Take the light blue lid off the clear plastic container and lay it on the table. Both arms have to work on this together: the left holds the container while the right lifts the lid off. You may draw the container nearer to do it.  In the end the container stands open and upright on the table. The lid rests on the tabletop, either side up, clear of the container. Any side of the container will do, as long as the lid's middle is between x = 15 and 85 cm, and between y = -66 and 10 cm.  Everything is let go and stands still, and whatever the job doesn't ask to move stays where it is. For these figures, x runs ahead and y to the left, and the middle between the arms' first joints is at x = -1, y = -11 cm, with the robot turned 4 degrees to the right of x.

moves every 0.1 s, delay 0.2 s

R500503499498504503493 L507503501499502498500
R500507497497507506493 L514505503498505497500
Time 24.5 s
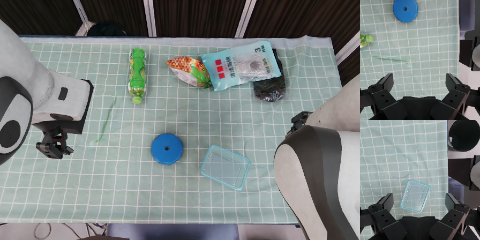C569 R566633282502600497491497400085e554545167 L445630297501600499489499401085e429545180

R501511495494513510486 L523509504496508494500
R501515494491517514492 L531512506494511492500
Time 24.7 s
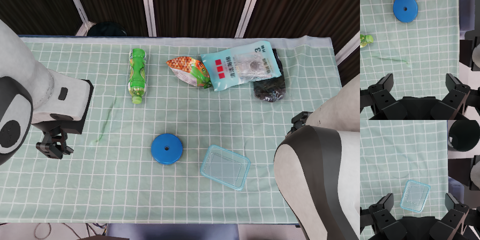C569 R566633282501600497489497401078e554545167 L445630297501600499488499401085e429545180

R502520492488520517486 L535516509492513490500
R502522493487521518493 L537518512491513490500
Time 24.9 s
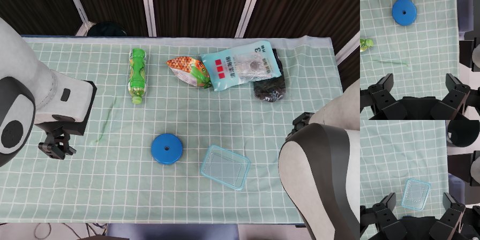C569 R566634281495600496482495402070e554545168 L449631297504600498483499401085e428545181

R503523494487522518487 L539520515490513489494
R502522495487522518493 L541522516490513490494
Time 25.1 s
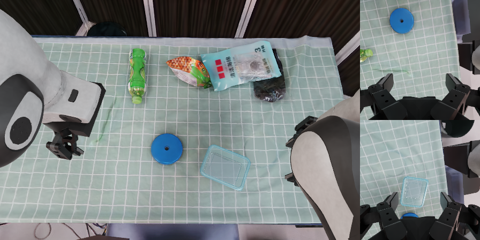C569 R566637280486599492473489404063e555544170 L454632297509599495476497403085e427543185

R502522495486521518486 L543523517490513490494
R502522495486521518492 L544524517490513490500
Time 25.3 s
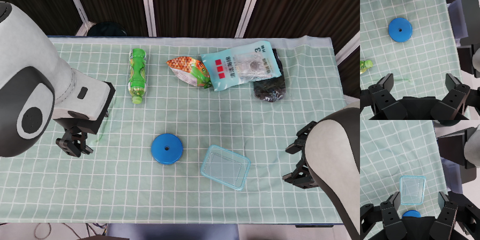C569 R566640279477597490464482408056e556542173 L459635298513599490470494405079e427541191

R502522495487521518486 L545525517491513490500
R503522495487521518493 L545526518491513490500
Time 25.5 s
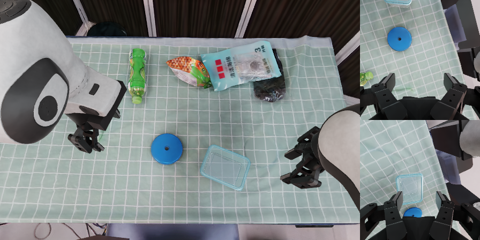C569 R567643278467594488457474413048e557541177 L466637299517597485463492407079e428540198

R502516497490515514494 L533520515493510493500
R502517496490515513493 L533521515493509493500
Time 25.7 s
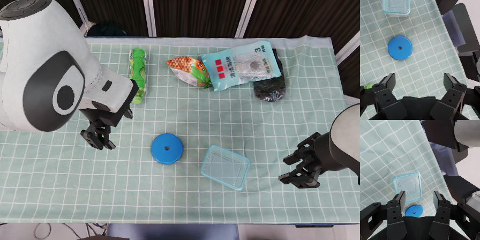C569 R567646277458590488451466420041e558540181 L472641301520596480457491410078e429538205

R501517496489516514493 L536521515493510492500
R500514497491513512493 L529517512494508493500
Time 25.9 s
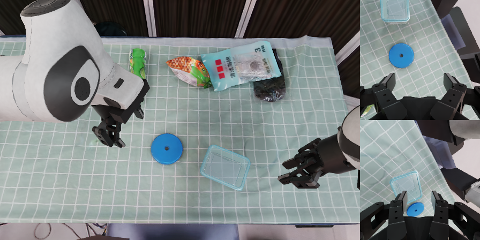C569 R568648276454588488448462423040e559539183 L475643302521595477453489412078e430538209

R501517496490514513492 L533521513494509493500
R501519496490516515492 L537523514493510492500
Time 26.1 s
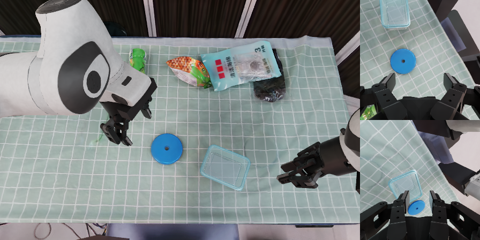C569 R568651276447584488445455430034e560539187 L481645303524593473448489415078e432537216

R500516496491513513494 L531520512494508493500
R502519495491514514500 L534523513494509493500
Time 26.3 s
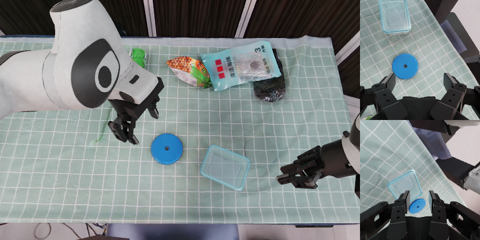C569 R568653276441580490443450435026e561538190 L485647304526592470444489418078e434537221

R501520495490516515500 L537525513493510493500
R500517496492513513500 L531521511494508494500
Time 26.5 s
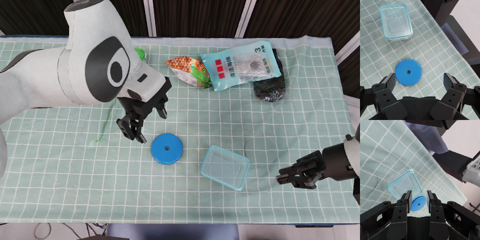C569 R568655275438578491441446440026e562538193 L489650305527591467441489420078e436538225

R501519495491514514500 L534523511493509494500
R500521495491515515500 L538525511492510492500
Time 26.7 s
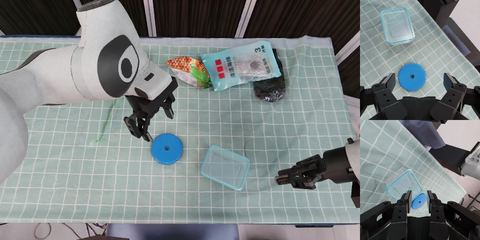C569 R569658274431572493440439448026e564538197 L494653307528589464436489424078e439539231

R500517496493512513500 L532520508493509493500
R501520495493513514500 L534523508492510493500
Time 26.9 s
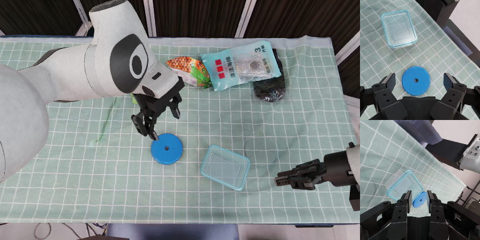C569 R569660274427568496440434455026e565538201 L498656308529587461433490426078e442540236

R500521495492515516500 L537525508492511492500
R500516496494512513500 L530519507493508494500
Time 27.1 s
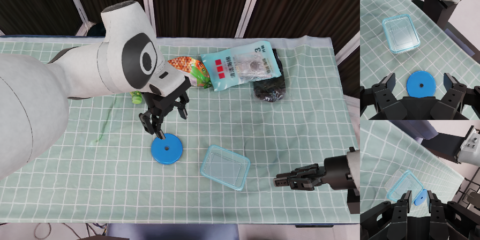C569 R569662273423564499441429461026e567538205 L502659309530585458430490430078e445542241

R500519496493514514500 L533522507492509493500
R500520497493516515500 L535524507492511492500
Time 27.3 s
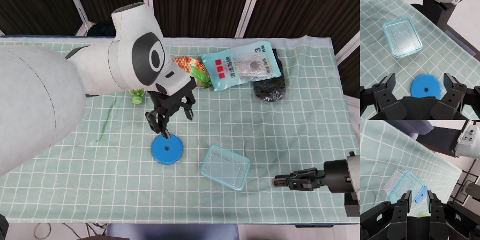C569 R569665273420559502443424468026e568538208 L507661310531583454426491433078e447544246

R499521498492518517500 L538527507491513491500
R500524496491519518500 L540530507490513490500
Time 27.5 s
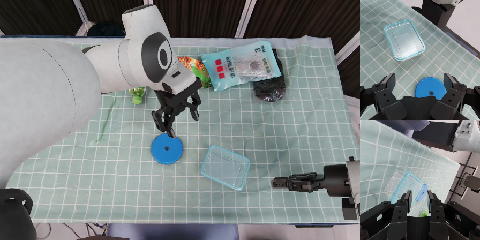C569 R569666273417556505445421473026e570539212 L510663311531582452424491436078e449546249

R499524496491520519500 L539532506490513490500
R499523497491519518500 L535531506490512490500
